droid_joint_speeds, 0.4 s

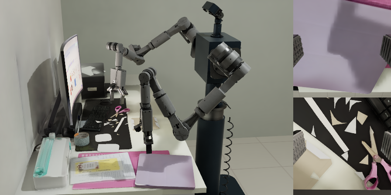R joints -39 80 70 -88 47 111 11, 487 -148 122, 8 11 -99, 63 -77 -3, 81. L joints 44 93 -100 -107 -22 150 -29, 367 435 123, -4 0 -100, 2 -100 0, 81. Camera 512 1774 851, -10 -93 -34, -99 10 0

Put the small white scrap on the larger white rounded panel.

[0.39, 0.01, -0.91, 0.35, 0.52, -0.54, 0.24, 0.00, 0.00, 0.00, 0.00, 0.00, 0.00, 0.00, 0.00, 0.00]
